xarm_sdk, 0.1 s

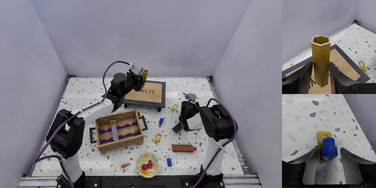R 424 -371 31, 71 -63 -30, -45 -74 49, 44. L 485 -7 264, 77 -63 -6, -63 -77 -7, 30. Camera -110 21 871, 62 -2 -78, -2 -100 2
right.set_servo_cartesian([424.3, -370.5, 30.8, 121.8, -54.8, 21.4])
right.set_gripper_position(436)
left.set_servo_cartesian([485.1, -6.9, 264.4, -131.2, -84.9, -88.2])
left.set_gripper_position(296)

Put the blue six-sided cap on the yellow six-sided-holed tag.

right.set_servo_cartesian([424.0, -370.8, 30.6, 121.8, -54.8, 21.4])
right.set_gripper_position(0)
left.set_servo_cartesian([485.1, -6.9, 264.3, -130.5, -85.0, -88.9])
left.set_gripper_position(0)
